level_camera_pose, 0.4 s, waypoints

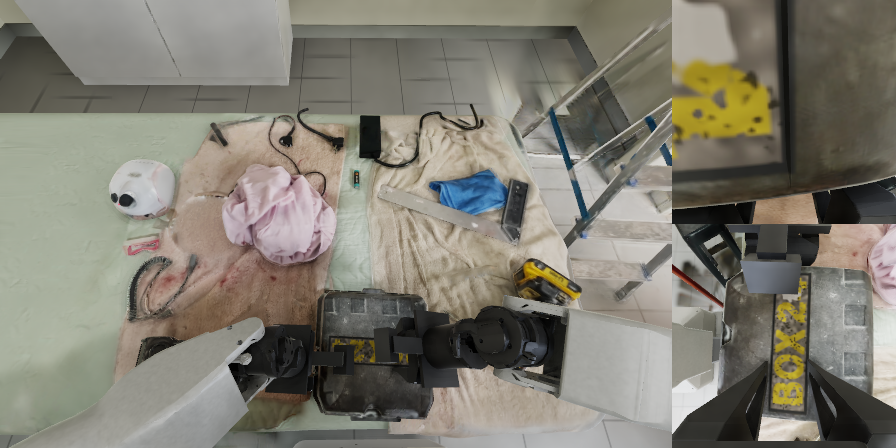R 106 578 58, -48 88 0, -1 -1 100, 45. L -53 654 52, 19 98 1, -4 2 -100, 47. Camera 678, 1 89 46, 100 -1 0
R527645265452588500499499600045 L487663263519598501496502400047

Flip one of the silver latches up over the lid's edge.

R531651263457590501501500600046 L487663263519598502496503400062
